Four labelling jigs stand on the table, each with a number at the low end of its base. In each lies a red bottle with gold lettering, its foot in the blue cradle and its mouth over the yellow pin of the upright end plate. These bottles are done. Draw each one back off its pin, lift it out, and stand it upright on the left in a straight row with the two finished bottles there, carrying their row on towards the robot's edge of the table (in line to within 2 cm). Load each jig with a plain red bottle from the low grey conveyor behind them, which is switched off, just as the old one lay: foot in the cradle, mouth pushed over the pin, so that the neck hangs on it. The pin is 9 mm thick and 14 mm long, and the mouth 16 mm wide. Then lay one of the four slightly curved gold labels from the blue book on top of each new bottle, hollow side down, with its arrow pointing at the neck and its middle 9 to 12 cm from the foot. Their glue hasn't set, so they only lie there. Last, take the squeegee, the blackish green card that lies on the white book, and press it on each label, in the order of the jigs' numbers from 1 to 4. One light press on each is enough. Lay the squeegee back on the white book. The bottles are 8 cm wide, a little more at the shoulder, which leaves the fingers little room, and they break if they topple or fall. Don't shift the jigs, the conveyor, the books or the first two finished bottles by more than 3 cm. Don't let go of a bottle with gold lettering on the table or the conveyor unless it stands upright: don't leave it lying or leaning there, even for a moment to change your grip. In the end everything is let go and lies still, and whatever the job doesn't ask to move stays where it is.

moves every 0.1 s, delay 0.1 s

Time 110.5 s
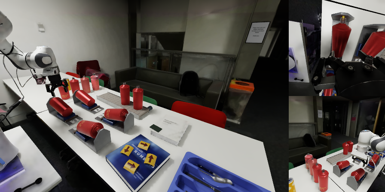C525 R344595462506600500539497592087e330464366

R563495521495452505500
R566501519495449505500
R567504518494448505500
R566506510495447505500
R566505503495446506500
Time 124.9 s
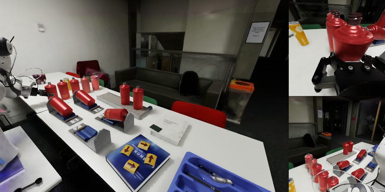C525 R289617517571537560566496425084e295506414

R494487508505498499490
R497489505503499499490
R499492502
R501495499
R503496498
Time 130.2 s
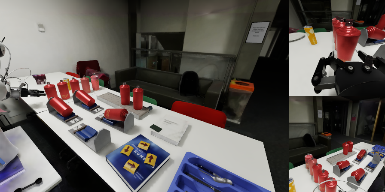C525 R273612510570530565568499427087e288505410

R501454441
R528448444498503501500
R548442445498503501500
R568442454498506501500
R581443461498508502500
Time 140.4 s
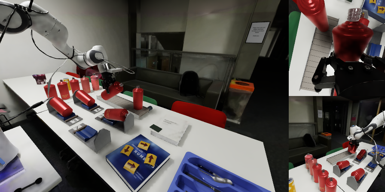C525 R439592463522596484461494408084e359478387

R439497412517508520490
R438499413513508514490
R437500415510508510490
R442502421506507506490
R447504426504507504490
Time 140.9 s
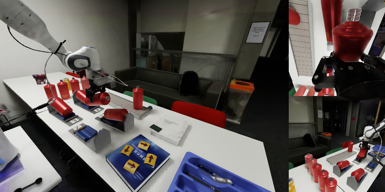C525 R419595432499600500450499414083e346466367

R459509435503506502490
R469513444504505502490
R482519455504504501490
R492524464503503501490
R504529475503501501490
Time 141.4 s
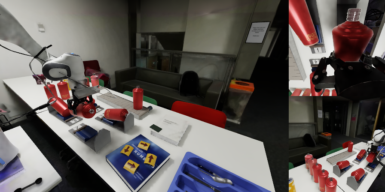C525 R405603409496600501442499418083e335463356

R513534483
R519534490
R521534493
R521528495
R522522497
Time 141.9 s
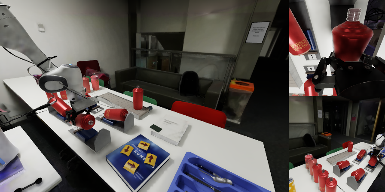C525 R407615400496600503441500419083e342464360

R521514500
R520509502
R516504504
R513501505
R511499506
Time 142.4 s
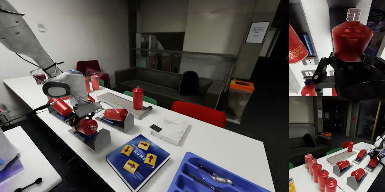C525 R410621398496600502442499419083e349466364

R510498506
R508498504
R505499502
hold
hold
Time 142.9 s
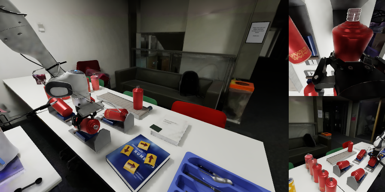C525 R413620399496600504442501418083e351467364

R497499500
R498499500
R498499500
hold
hold
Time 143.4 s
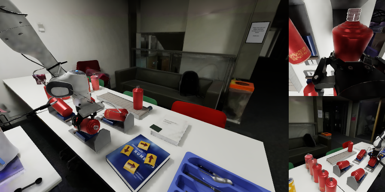C525 R413620399495600504442500418083e351467365

R501500499
R504502497
R504502497
R506504496500501499490
R508505495
R508505496
R509505496
R510505496
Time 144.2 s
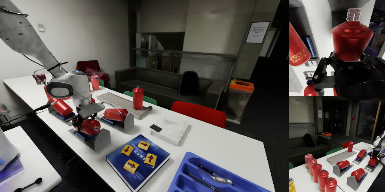C525 R414621398495600504442500419083e352467365

R508504497
R506503498
R504503499
R503503500
R503503500
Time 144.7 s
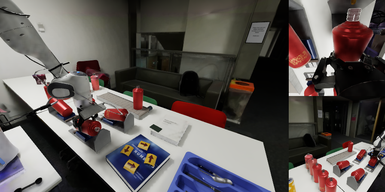C525 R415621397495600504442500419083e353468365

R503502500
R503502500
R503502500
R502501500
hold
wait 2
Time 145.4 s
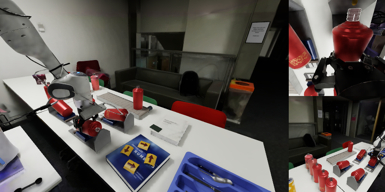C525 R416622397496600504442500419083e354468365

hold
R501499499
R502499499
R504498497
R505498497
R506498496
R506498496
R506499496
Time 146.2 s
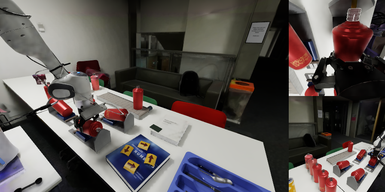C525 R418622396496600504441501419083e354468365

R506500496
R504501497
R502502498
R500503499
R499503500
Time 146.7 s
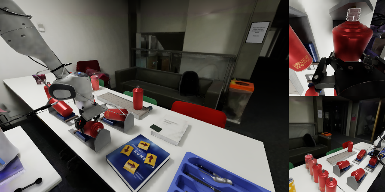C525 R420622394497600504441501419083e355468365

R499502500
hold
hold
hold
hold
R500500501500500501514
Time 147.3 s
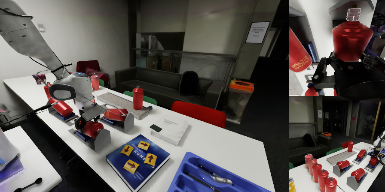C525 R420622394496600504442501419083e355468365

hold
hold
hold
R498501500
R497501499
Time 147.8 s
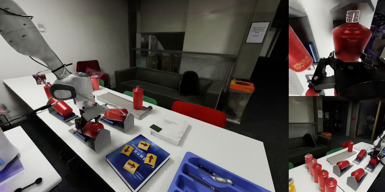C525 R420622395496600504441501419087e355468365

R497501499
R498501499
R498501500
hold
R499495500
R500489500
R501471499
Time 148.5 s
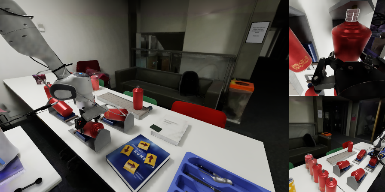C525 R420622394495600504442500419087e355468365

R502453498
R505435499
R508423500
R515428511
R522438520498500497500
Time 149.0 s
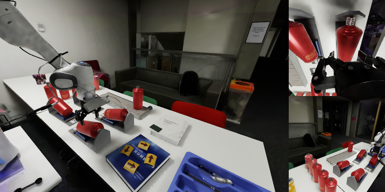C525 R422606396493600505443500418087e347465360

R535459537498499498500
R546478553497498498500
R554496566496498499500
R560509573496498500500
R557522568495498500500
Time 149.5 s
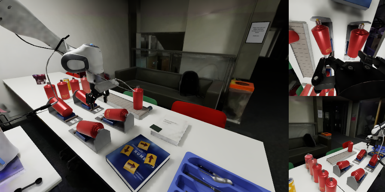C525 R436590412496600506445503416087e347466361

R554530560495499500500
R543537545496500500500
R533540534496500499500
R522535520496501499500
R514528512497501498500
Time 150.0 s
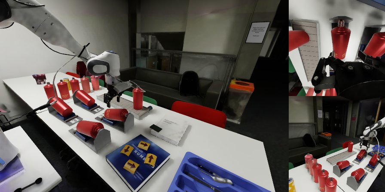C525 R451601430494600504448501414087e365475374

R510516507498501497500
R508507505499502497500
R507501504499502496500
R506500504499502496500
R506500503499502496500
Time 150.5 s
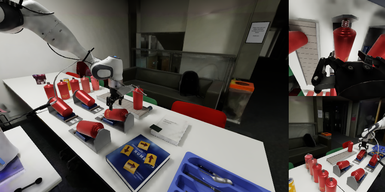C525 R453606431493600503448499414087e369479378

R505501503499502497500
R504501502498501497500
R502502501
R502502501
hold
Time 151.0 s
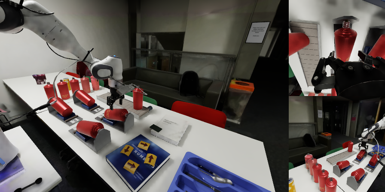C525 R454606432495600502447500415087e369479378

hold
R501500498
R501499498
R501499498
hold
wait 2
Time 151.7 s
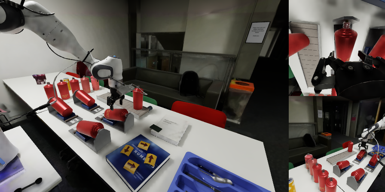C525 R454606432496600502447500415087e370480378

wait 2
R499503500
R499507500
R498516500
R498525500
R497529501
R497530501
R497526501
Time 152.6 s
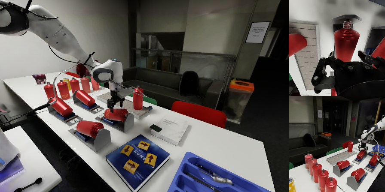C525 R454612432496600501447499415087e372482380

R497521501
R497517502
R497515502
R496514502
R496514502
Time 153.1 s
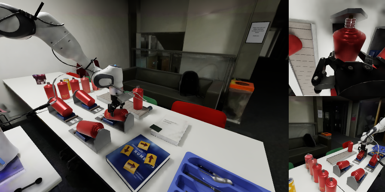C525 R454620432496600501447498415087e375485382

R496512503
R496511503
R497507503
R497504503
R497502503
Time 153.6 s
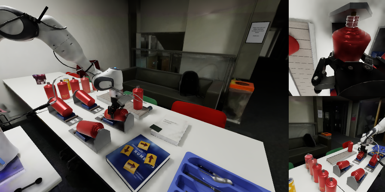C525 R454623431496600500447498415087e376486383

R497501503
R497501503
R497501502
R497501502
R497501500
R498501500
hold
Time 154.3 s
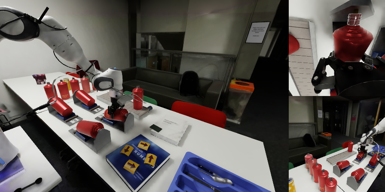C525 R453624432496600501447499415087e376486383

hold
hold
hold
hold
hold
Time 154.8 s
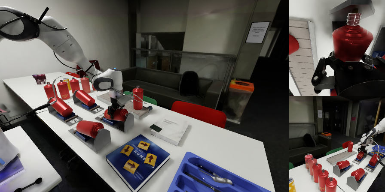C525 R453624432496600502447499415087e376486383

hold
R500499500501500500460
R500499499500500500460
R500499499500500500460
R500499499500500500460
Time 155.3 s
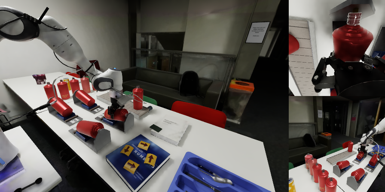C525 R453624432496600502447500415084e376486383

R500499499500500500460
R500499499500500500460
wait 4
R498499500
R496498501
R491497504
R485497507
R481496510
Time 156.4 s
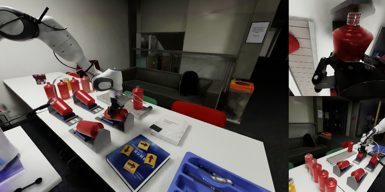C525 R453624433496600502447500415084e376486383

R479495511
R483492510
R487488509
R489478507
R491469507
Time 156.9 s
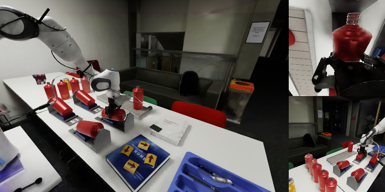C525 R447625435495600502449499414084e374485383

R491447508497501498490
R489428508495499498490
R480414509490495495490
R474407508486493492490
R460410509483491488490
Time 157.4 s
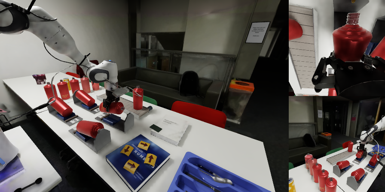C525 R444613438495600500451498413084e369480381

R448416510482490485490
R431424511482489480490
R420430512483488477490
R410435513484487473490
R405437513485487471490
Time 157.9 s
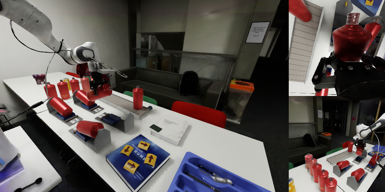C525 R420586447515596478467484407084e348469375

R404441514489486468490
R406444516493485467490
R408450518498484465490
R410454520503483465490
R409461523509481464490
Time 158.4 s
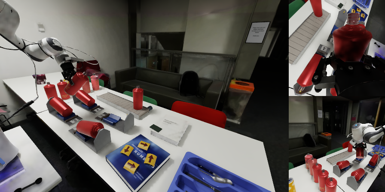C525 R379572456552581472483478404084e330465369

R408465527513479463490
R407471529517478465490
R405477533520477467490
R403485537520477472490
R402491540519476476490
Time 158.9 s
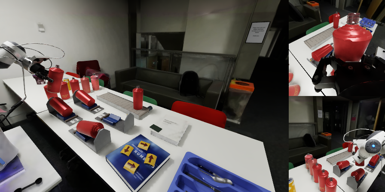C525 R344568464581558498505490401084e321465369

R400497544516477481490
R398501547514477486490
R397507548511477491490
R396511547509478494490
R401514544508479496490
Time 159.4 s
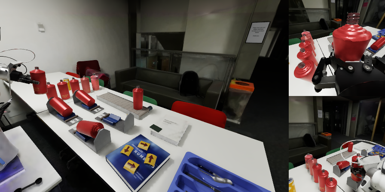C525 R306573474585539535539497408084e315472385

R405517542507480497490
R419522540507484498490
R432526539507487498490
R453532538508491498490
R469536538508494497490
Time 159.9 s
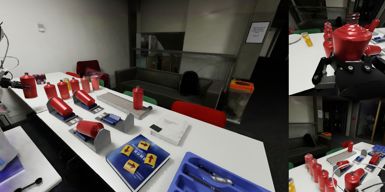C525 R272589486571539559565496424084e305486402

R484537535508497498490
R493536532509499499490
R495528529509500500490
R495519527509500500490
R492507524509500500490
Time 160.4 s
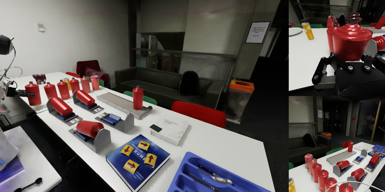C525 R271609491570538561567494426084e300499412

R490497522510500500490
R489489519510499500490
R489484518510499500490
R490482517510499500490
R490482517510499499490
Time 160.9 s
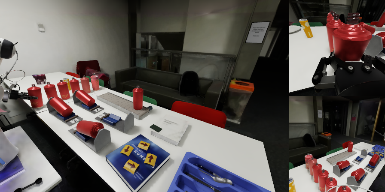C525 R271614493570538560567494426084e299504415

R491482516509499499490
R491482516509499499490
R493485513508499499490
R496488508506500499490
R499493503503500499490
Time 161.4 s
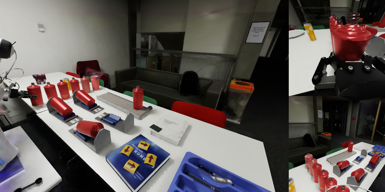C525 R268611497569535563568499426084e298504414

R501497500
R502499499
R503500499
R502501499
hold
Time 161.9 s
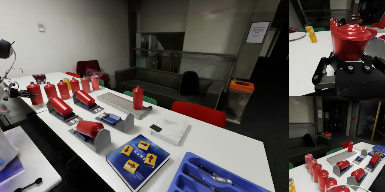C525 R268609497570533564568500426084e297504414

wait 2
R502503500500500499490
R502506501
R503508501501500498490
R503510502502500498490
R502509502502500498490
R500509503502500498490
R499508504502500498490
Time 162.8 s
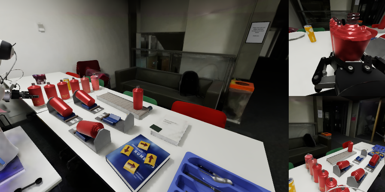C525 R270612498570531564568499426084e296506415

R498507504503501498490
R498508504
R498509504
R498508504
R498508503
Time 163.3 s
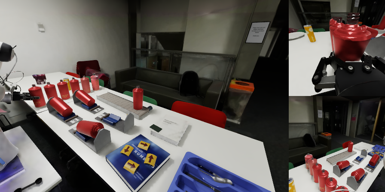C525 R271615498571528565568499426084e295509416

R497508503
R497508503
R497509502
R497508502
R498508501
